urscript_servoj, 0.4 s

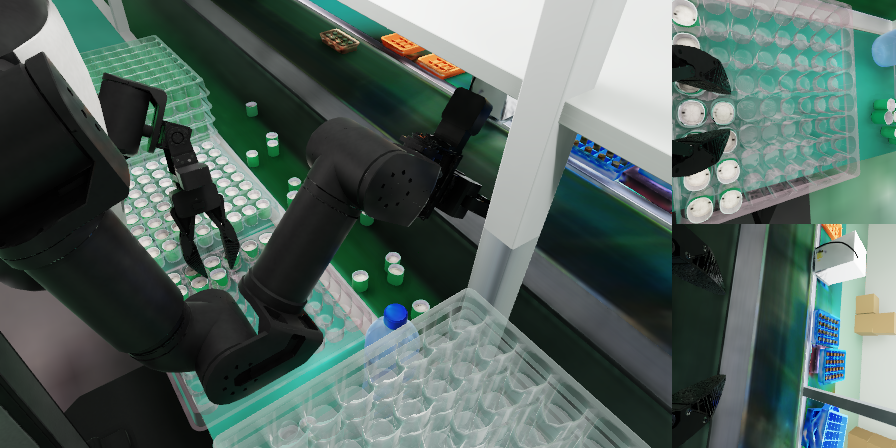R joints -21 -7 1 -122 -2 83 11, 594 -228 219, 80 11 -59, 15 -99 1, 92. L joints -6 43 -54 -139 -25 60 -60, 208 25 50, -4 -50 -87, -100 9 0, 42. Camera 51 -633 756, 39 62 -68, 84 -54 -1
servoj([-0.3626, -0.1237, 0.0138, -2.1321, -0.0272, 1.4497, 0.2007]) # right
rq_move(0) # right
servoj([-0.0978, 0.7511, -0.9397, -2.4301, -0.4441, 1.0482, -1.0518]) # left
rq_move(139) # left

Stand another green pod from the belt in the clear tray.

servoj([-0.1595, 0.7575, -0.9222, -2.4766, -0.4386, 1.1064, -1.1310]) # left
rq_move(137) # left
